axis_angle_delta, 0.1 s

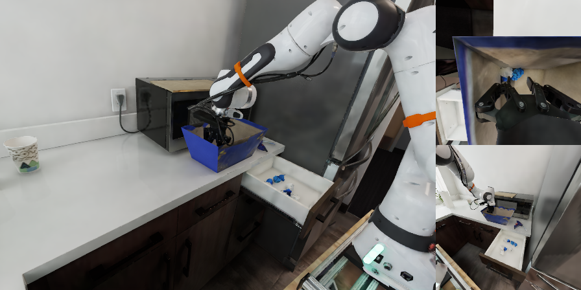R 619 153 72, -4 10 -99, 98 21 -2, 49. Camera -27 661 496, 70 -57 -43, -58 -80 13

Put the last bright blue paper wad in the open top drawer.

position: 1.3 0.7 -4.0; rotation: 0.64 -0.77 -0.01 1.4; gripper: 4.9
